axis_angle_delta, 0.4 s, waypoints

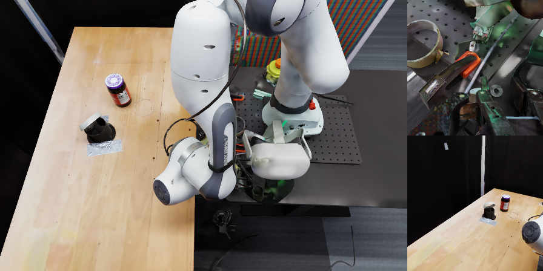R 157 198 35, -61 -52 -60, -65 76 -1, 29. Camera 248 536 884, 3 -45 -89, -100 -8 0

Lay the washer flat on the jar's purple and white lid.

position: -1.0 -0.2 -3.2; rotation: -0.37 0.52 0.77 6.0; gripper: 2.9
